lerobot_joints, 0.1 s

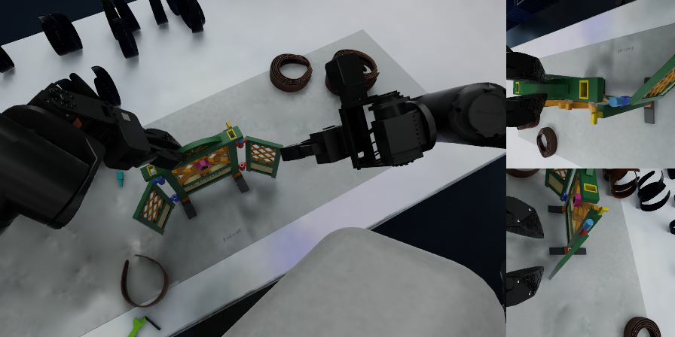R joints -45 -82 44 -141 -144 24 -59, 380 -178 288, 47 27 -84, 2 -96 -29, 38. L joints -88 42 -72 -109 -136 -65 55, 457 37 330, 1 -51 -86, 100 2 0, 12. Camera 165 21 872, 34 -17 -93, -44 -90 0
{"right_j1.pos": -44.8, "right_j2.pos": -81.6, "right_j3.pos": 44.1, "right_j4.pos": -141.1, "right_j5.pos": -143.9, "right_j6.pos": 23.5, "right_j7.pos": -59.4, "right_grip.pos": 41, "left_j1.pos": -88.4, "left_j2.pos": 42.3, "left_j3.pos": -72.0, "left_j4.pos": -109.5, "left_j5.pos": -136.3, "left_j6.pos": -65.0, "left_j7.pos": 54.5, "left_grip.pos": 13}

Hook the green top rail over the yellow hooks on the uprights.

{"right_j1.pos": -44.8, "right_j2.pos": -81.6, "right_j3.pos": 44.1, "right_j4.pos": -141.1, "right_j5.pos": -143.9, "right_j6.pos": 23.5, "right_j7.pos": -59.4, "right_grip.pos": 42, "left_j1.pos": -88.2, "left_j2.pos": 41.3, "left_j3.pos": -71.8, "left_j4.pos": -109.0, "left_j5.pos": -136.0, "left_j6.pos": -65.6, "left_j7.pos": 53.9, "left_grip.pos": 0}
